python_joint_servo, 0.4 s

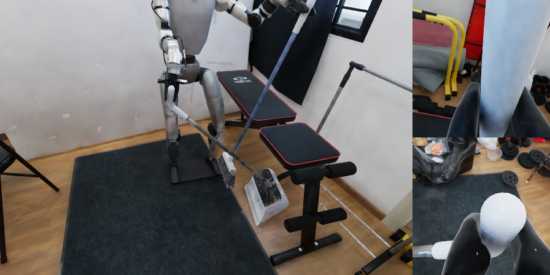R joints -36 1 -7 25 6 42 -19, 406 -181 766, 75 -25 -61, -18 -97 18, 22. L joints -51 58 28 10 -49 69 -5, 401 325 1044, 98 -1 -17, 4 -96 28, 26. Camera 1138 -258 1160, -75 23 -62, 27 96 3
right.servo_j([-0.621, 0.013, -0.121, 0.430, 0.101, 0.732, -0.325])
right.gripper.move(0.022)
left.servo_j([-0.887, 1.014, 0.481, 0.173, -0.850, 1.198, -0.083])
left.gripper.move(0.026)

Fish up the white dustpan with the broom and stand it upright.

right.servo_j([-0.773, 0.026, -0.113, 0.397, 0.085, 0.921, -0.399])
right.gripper.move(0.000)
left.servo_j([-0.728, 1.067, 0.611, 0.061, -0.926, 1.259, -0.180])
left.gripper.move(0.000)
